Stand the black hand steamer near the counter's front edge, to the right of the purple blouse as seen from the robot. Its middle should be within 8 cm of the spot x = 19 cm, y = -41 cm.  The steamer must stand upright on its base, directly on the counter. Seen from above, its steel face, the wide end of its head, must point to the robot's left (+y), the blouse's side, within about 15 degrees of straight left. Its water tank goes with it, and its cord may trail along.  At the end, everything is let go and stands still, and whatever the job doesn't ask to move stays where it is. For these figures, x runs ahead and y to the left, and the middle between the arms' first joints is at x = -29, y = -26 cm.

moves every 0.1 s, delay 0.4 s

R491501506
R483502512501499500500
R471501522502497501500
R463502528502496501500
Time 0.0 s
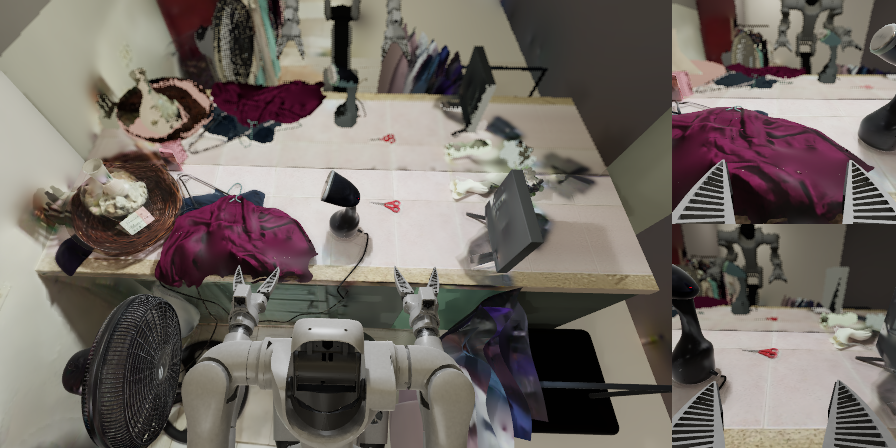C561 R566774357504536593600496497119e543725197 L436778357503539592600499497119e430720196

R453502533503495501500
R448501536504494500500
R446501539504493500500
R446501540504493501500
R448500543504494501500
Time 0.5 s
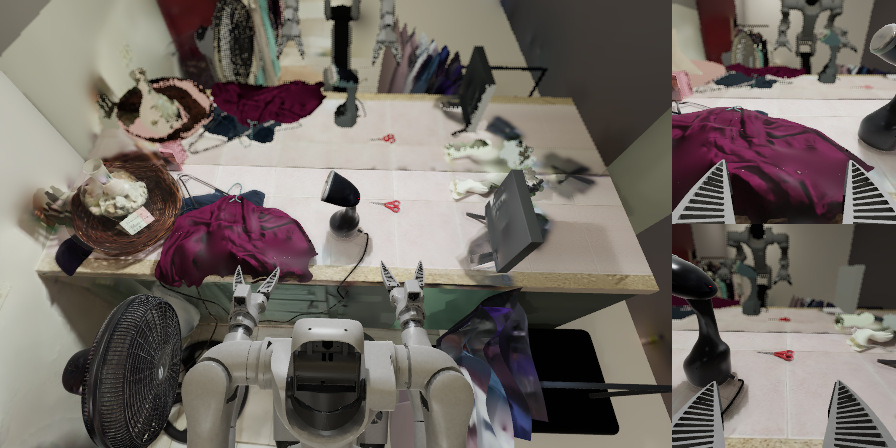C561 R553777365500535593600498501119e544733201 L436778357503539592600499497119e430720196

R450500545504494501500
R461498543504495501500
R470497540503496500500
R481496532502498500500
R489495525
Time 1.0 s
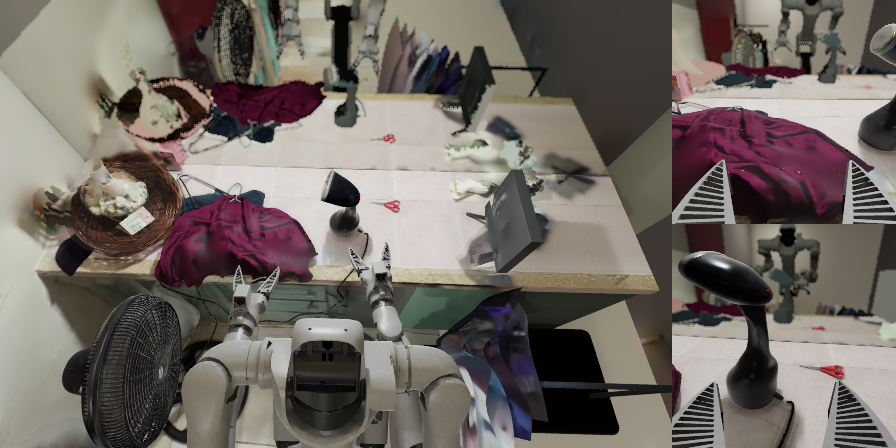C561 R526780383488531594599499513119e544751216 L436778357503539592600499497119e430720196

R495496514
R497497506
R498498502
R498498502
R498498502
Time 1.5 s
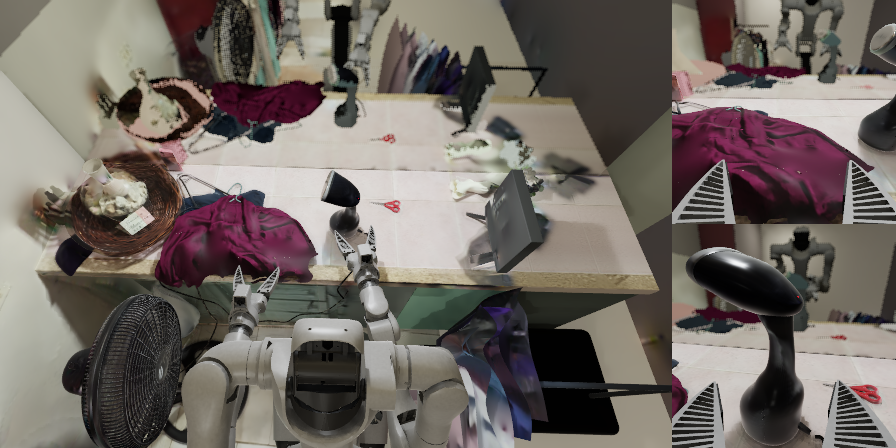C561 R516780397484529594599500517119e540761232 L436778357503539592600499497119e430720196

R498498502
R499499501
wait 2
R497499511
R496500522
R494498536
R493497545
R494496544
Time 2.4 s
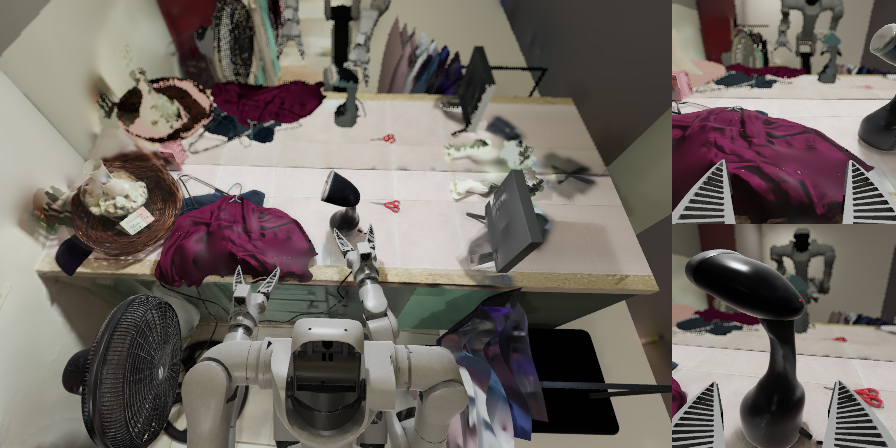C561 R515780399484528595599500517119e540762235 L436778357503539592600499497119e430720196

R496495538
R498496527
R499497519
R500499510
R501500504
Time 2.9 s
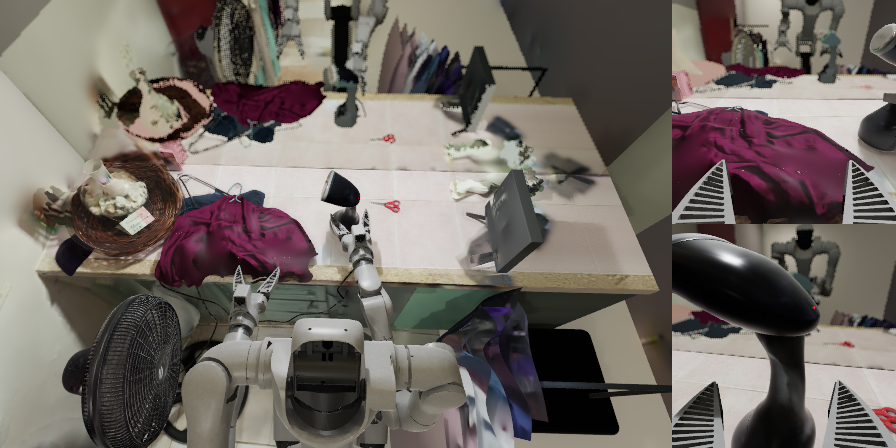C561 R511780416484528594598499517119e536767251 L436778357503539592600499497119e430720196

R502500501
R502501501
R503501501
R502500500
hold
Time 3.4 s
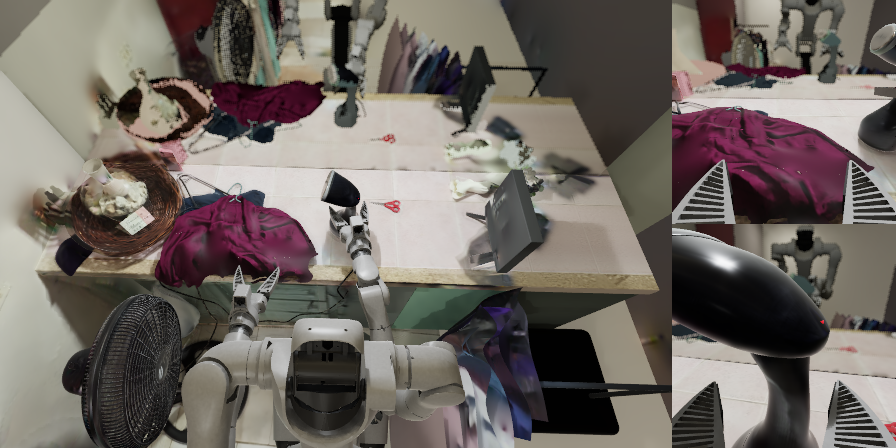C561 R510779422484528595598499517119e534768258 L436778357503539592600499497119e430720196

hold
hold
R500499500500499500460
R500500500500499500460
R501500500500500500460
R500500500500500500460
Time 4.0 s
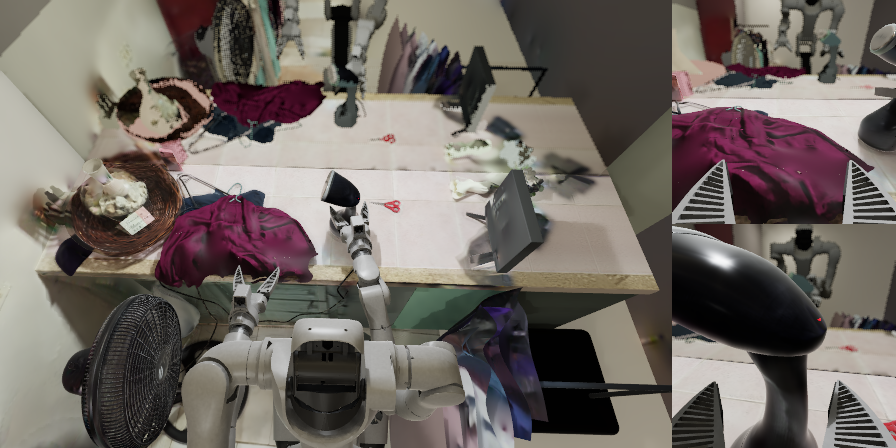C561 R511780422484528595599499517119e534768258 L436778357503539592600499497119e430720196

R500500500500500500460
R499500500500500500460
R499500500500500500460
R499500500500500500460
R501493498
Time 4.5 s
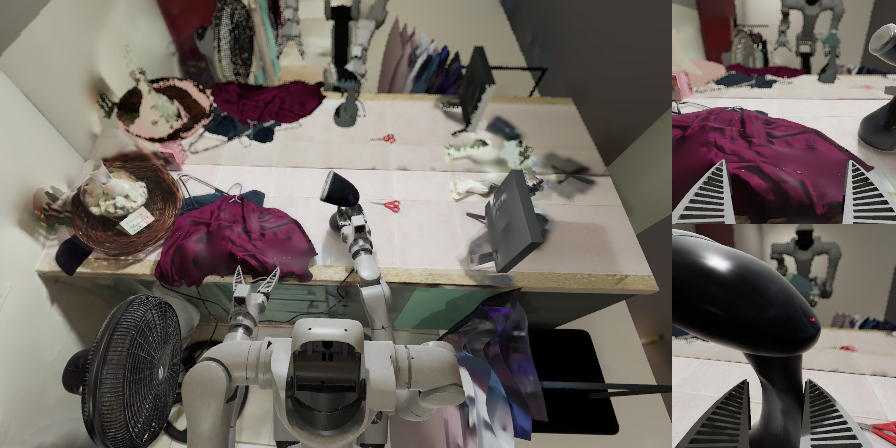C561 R511780422483528595598499517058e534768258 L436778357503539592600499497119e430720196

R503486496
R513480487501498500490
R522475479502496500490
R536484467501493500490
R538493458500490500490
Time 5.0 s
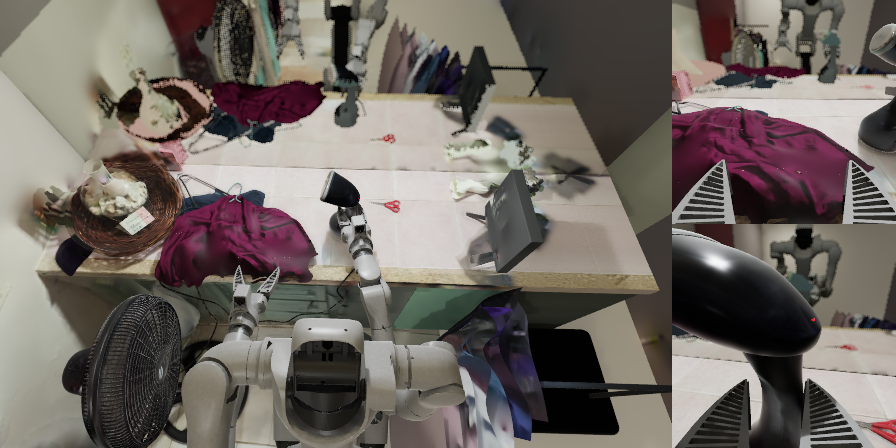C561 R512780421483529594598500517058e535768258 L436778357503539592600499497119e430720196

R540498455500489499490
R537500454500488499490
R532501460500490499490
R526502465500492500490
R516502474501494500490
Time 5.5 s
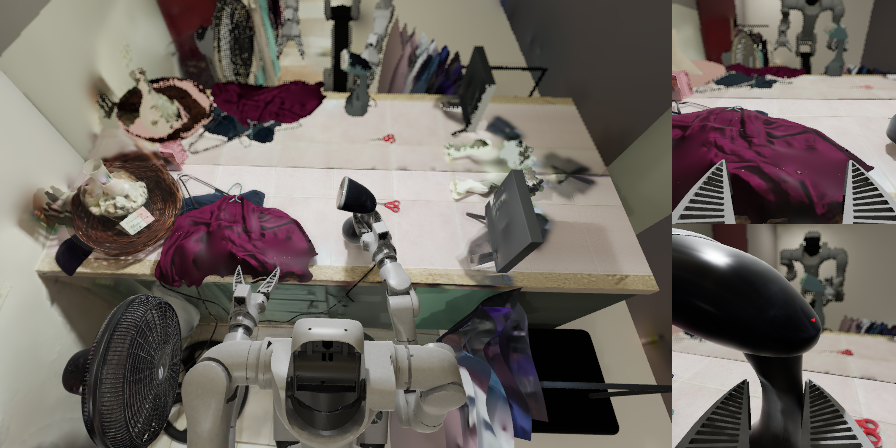C561 R526771409473528592596500528058e546769250 L436778357503539592600499497119e430720196

R511503482501497500490
R504503489
R501501495
R499499497
R499498498
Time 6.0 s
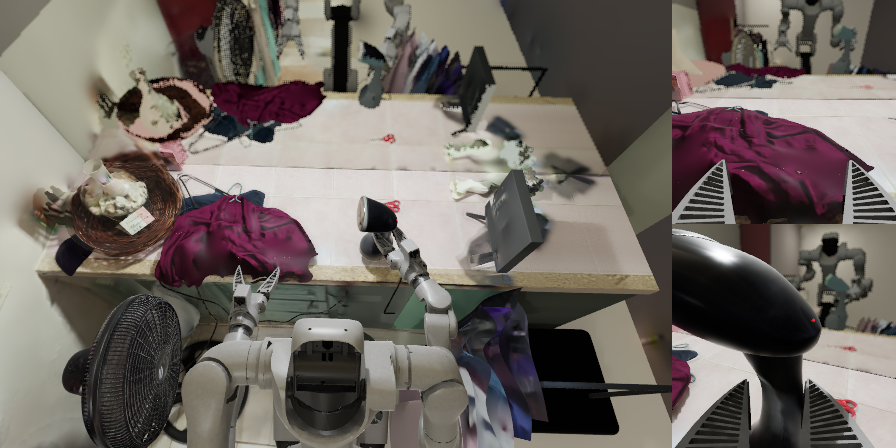C561 R541772393461528588591499541058e558766238 L436778357503539592600499497119e430720196

R499498498
R499498498
R499499498
hold
hold
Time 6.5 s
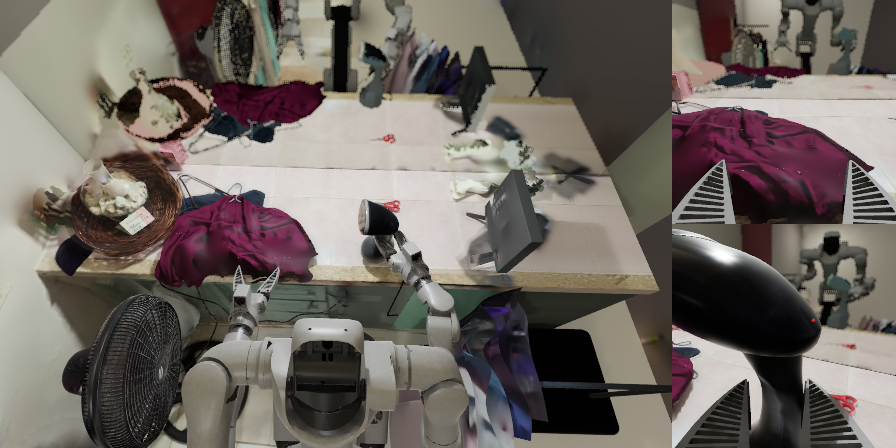C561 R541773392461528587591500541058e558765236 L436778357503539592600499497119e430720196

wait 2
R500505500
R500513500
R500517500
R499516499
R500512500
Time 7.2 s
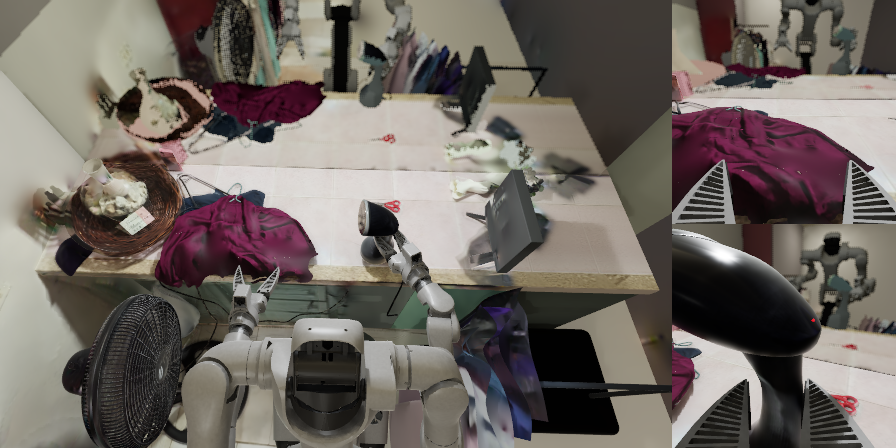C561 R541773391460528588591499541058e558764236 L436778357503539592600499497119e430720196

R499511500
R499508500
R499505499
R500503500
R500503500
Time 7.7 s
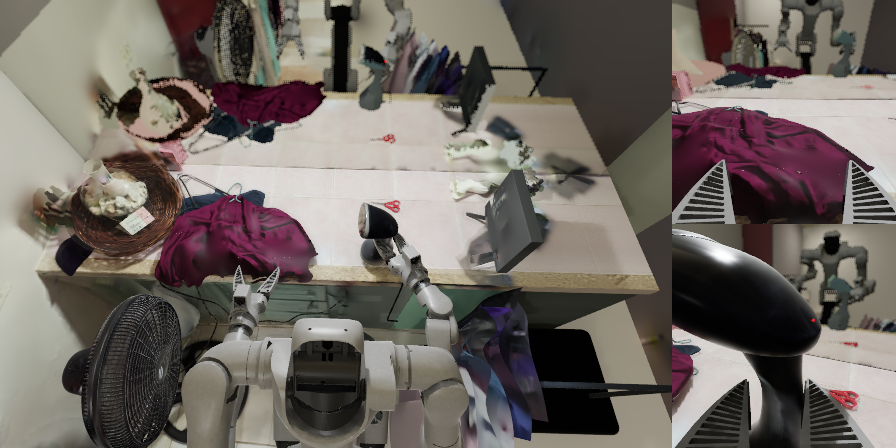C561 R541778391460527588591500542058e558764234 L436778357503539592600499497119e430720196

R499503500
R499503500
R500502500
hold
hold
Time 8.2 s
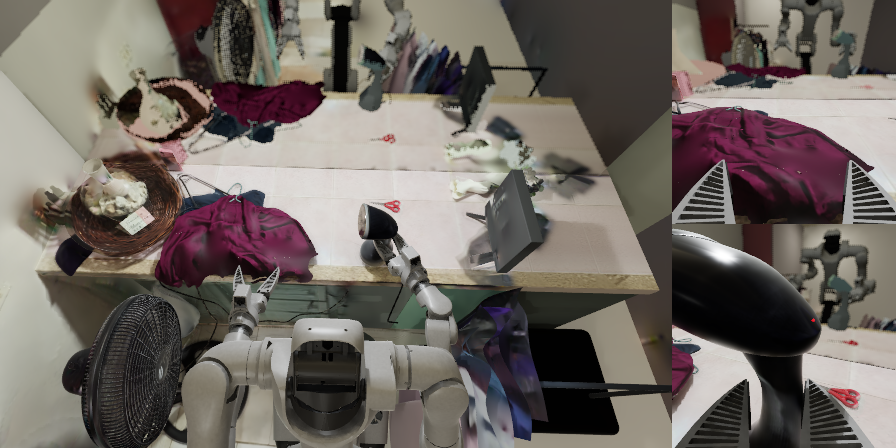C561 R541779391460527588591500542058e558764234 L436778357503539592600499497119e430720196

hold
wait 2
R500500500500500500540
R500500499500500500540
R502500496500500500540
R504503492499500500531
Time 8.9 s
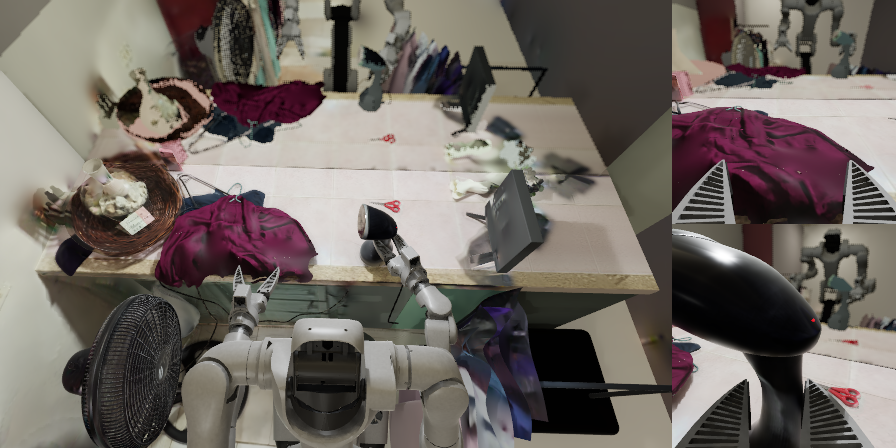C561 R541779391460528587591500542058e558764234 L436778357503539592600499497119e430720196

R511502478499500500522
R516500465499500500511
R521501453
R523502446
R519504455
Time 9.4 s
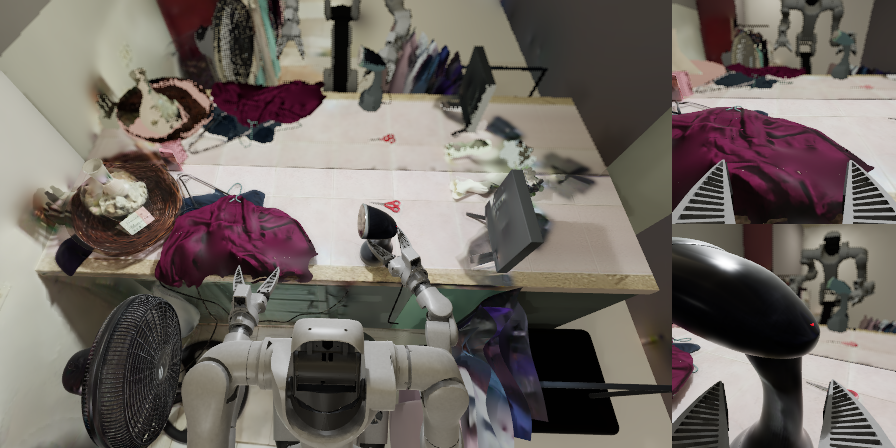C561 R542778389460527588591499541113e557762231 L436778357503539592600499497119e430720196

R513504466
R507503482
R502503492
R501502497
R501502498
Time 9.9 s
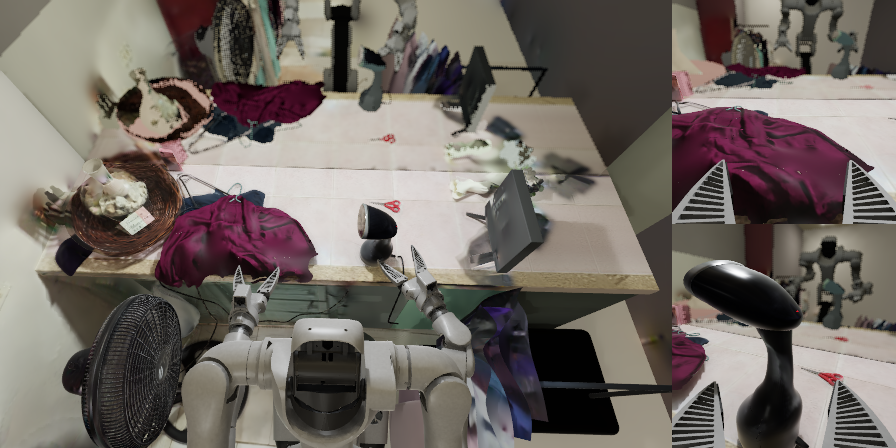C561 R551776370460527588591498541118e556752215 L436778357503539592600499497119e430720196

R501502498
R501502498
R501502499
hold
hold
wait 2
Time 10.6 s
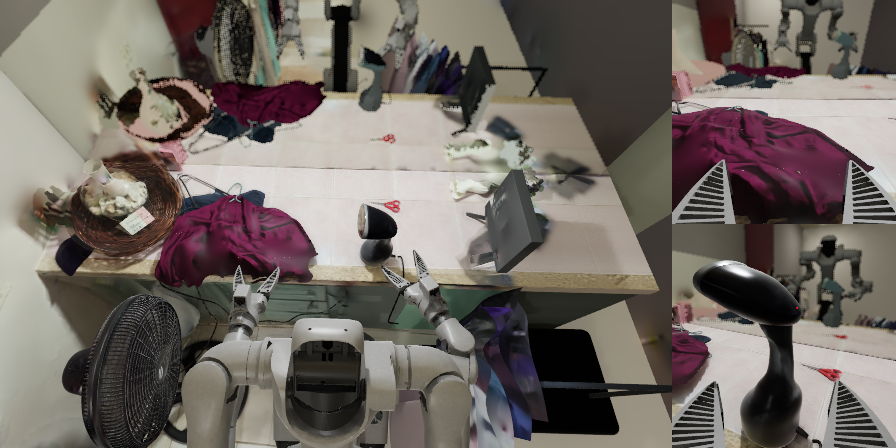C561 R552777367460527588591499542118e555749213 L436778357503539592600499497119e430720196

hold
hold
hold
hold
hold
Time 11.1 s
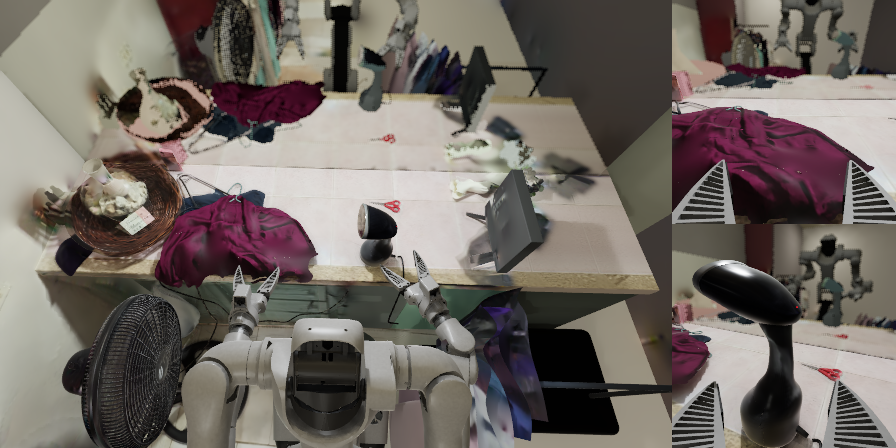C561 R553777367460528588591499542118e555749213 L436778357503539592600499497119e430720196

hold
hold
hold
hold
hold
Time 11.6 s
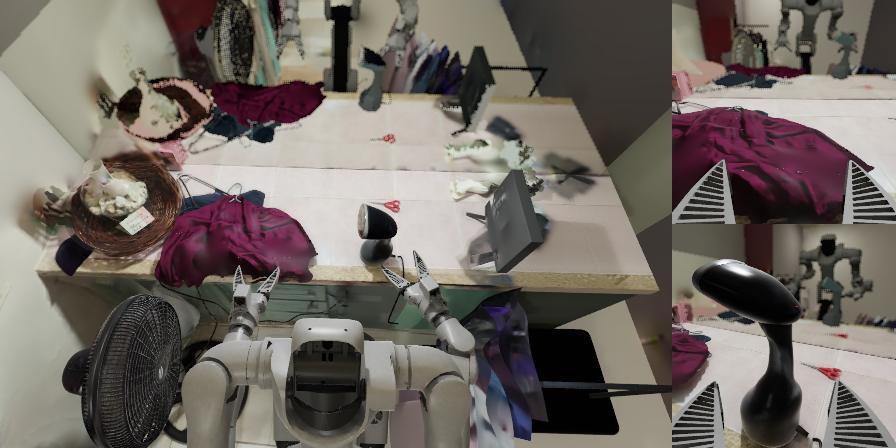C561 R553777367460528588591499541118e555749213 L436778357503539592600499497119e430720196

done
